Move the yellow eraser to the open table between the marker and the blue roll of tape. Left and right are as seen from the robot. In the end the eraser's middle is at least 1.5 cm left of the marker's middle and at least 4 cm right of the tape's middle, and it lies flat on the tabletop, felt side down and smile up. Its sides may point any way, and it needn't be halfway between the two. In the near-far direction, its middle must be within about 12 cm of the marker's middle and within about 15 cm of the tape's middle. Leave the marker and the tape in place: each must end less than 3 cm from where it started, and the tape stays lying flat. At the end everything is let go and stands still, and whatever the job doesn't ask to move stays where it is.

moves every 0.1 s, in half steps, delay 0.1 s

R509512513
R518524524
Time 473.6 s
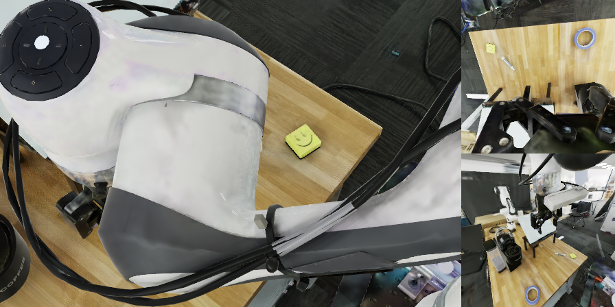C563 R477673324504598517433515427088e594597295

R531542543498502501500
R541552558
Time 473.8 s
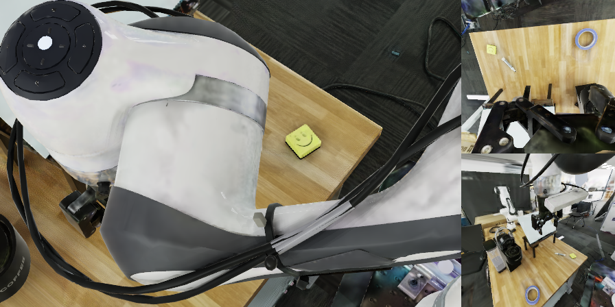C563 R478675325504598517433515428088e594597295

R546552562499502504500
R552552562499504504500
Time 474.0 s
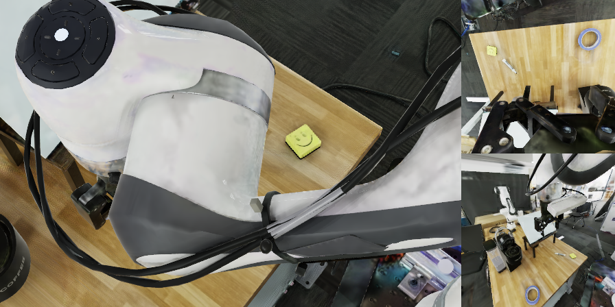C563 R480680330505599515432515428088e594597295

R555548559501504504500
R559548560500504506500
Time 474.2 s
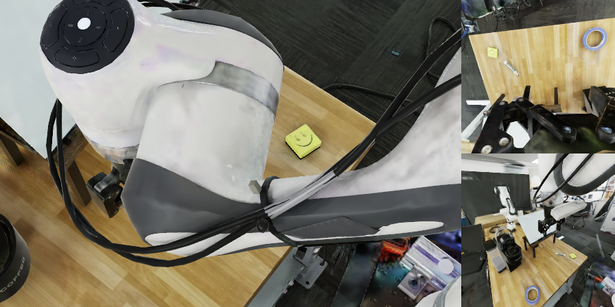C563 R482685334505599514431514429088e594597296

R549532544500502506500
R551532545500502506500
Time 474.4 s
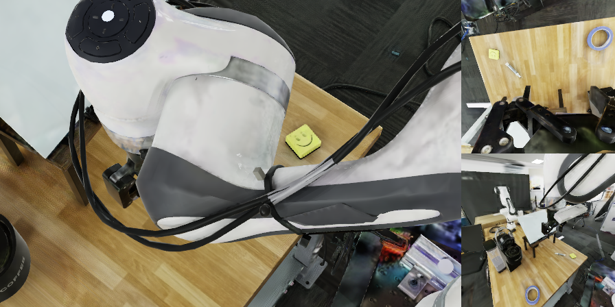C563 R485690339505599513430513430088e595597296

R551534547500504506500
R553542554500504506500
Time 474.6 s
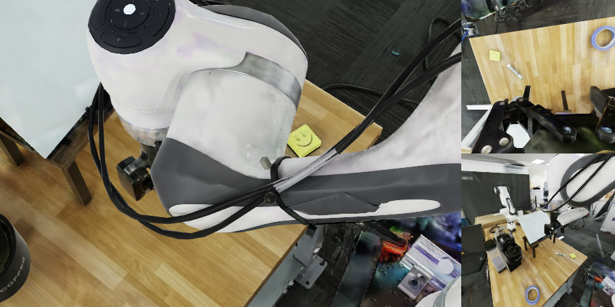C563 R487693341505599512429512430088e595597296

R546532543
R547534545501502504500
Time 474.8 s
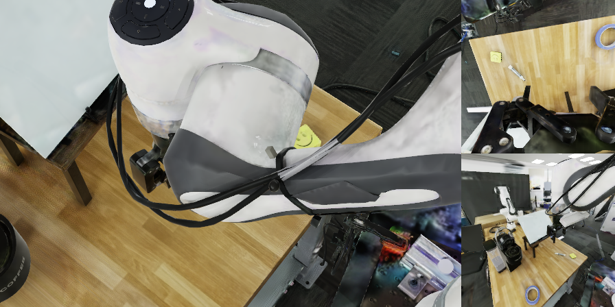C563 R491697346505599511428511431088e596597296

R548536548503502505500
R552544555501504504500
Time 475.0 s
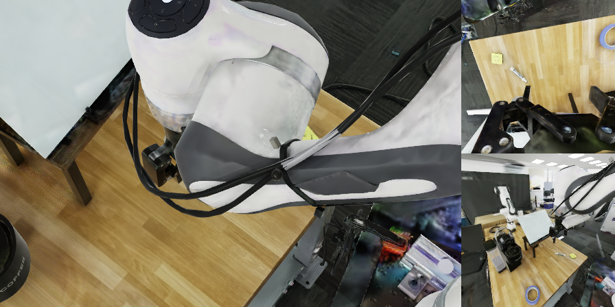C563 R494701349504599510427510432088e596597296

R545534545
R544538549
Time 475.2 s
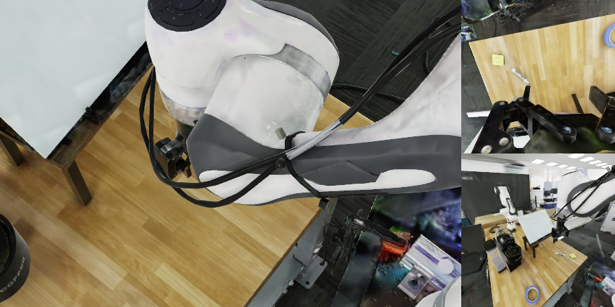C563 R497705353504600509426509433088e596597297

R541542550503502503500
R545552558501502502500
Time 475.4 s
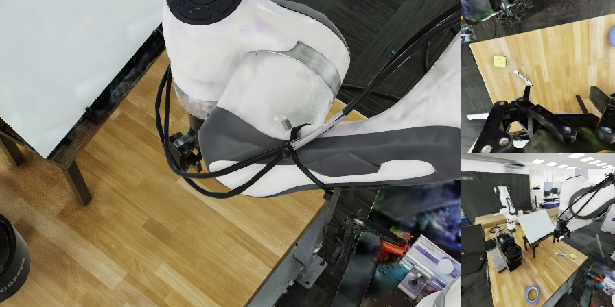C563 R500708356503600508425508434088e596597297

R537542549
R536548553502502501500
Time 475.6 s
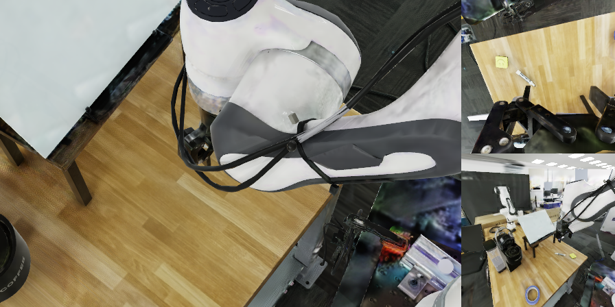C563 R502710358502600508424507435088e596597297

R533554556502502501500
R538562562500502500500
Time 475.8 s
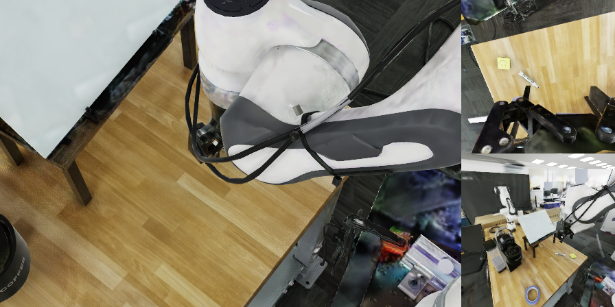C563 R505715362502600507423506436088e595597299

R532552552
R534554552501502498500
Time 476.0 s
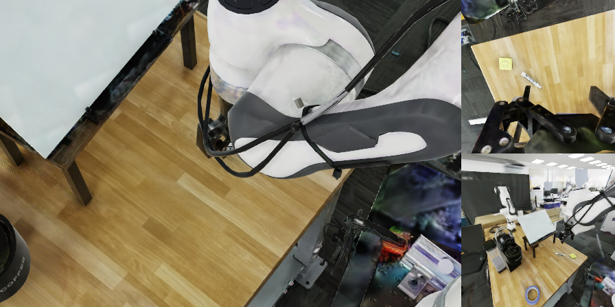C563 R508719366501600506422505437088e593597301

R534556554501502498500
R536562559500502500500
